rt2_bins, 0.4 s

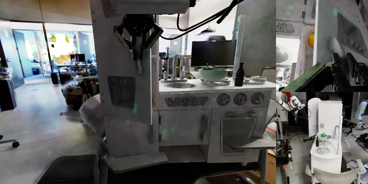R 624 268 155, 54 -10 -83, 17 98 -1, 17. Camera 216 402 145, 92 -30 -24, -31 -95 -4

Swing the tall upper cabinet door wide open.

0 128 129 128 128 127 128 157
